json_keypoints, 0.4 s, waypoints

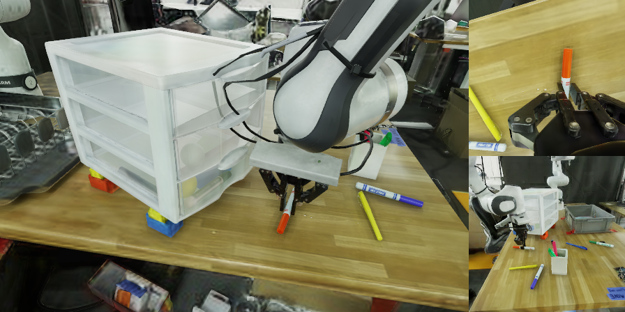R 512 212 21, -1 0 -100, 77 64 -1, 14. Camera 182 519 415, 75 -39 -54, -45 -89 3
{"arm": {"points": [513.0, 212.6, 140.6, 499.1, 201.7, 20.8, 525.0, 223.2, 20.5]}}

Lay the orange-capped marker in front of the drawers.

{"arm": {"points": [513.3, 212.5, 137.9, 504.5, 206.1, 17.9, 520.2, 219.1, 17.8]}}
